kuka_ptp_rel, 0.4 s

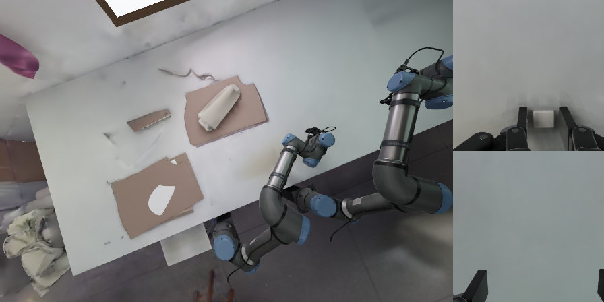R joints -127 -112 -66 -92 90 -73, 440 -799 316, 0 0 -100, 57 -82 0, 88. L joints -145 -140 -65 -65 90 -29, 338 -415 12, 0 0 -100, -45 -89 0, 28. Camera 409 122 1238, 8 -3 -100, -37 -93 0

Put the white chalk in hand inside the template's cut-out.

L: PTP_REL {A1 0.00, A2 0.06, A3 0.00, A4 -0.12, A5 -0.01, A6 0.00}
L: GRIP(0.0)
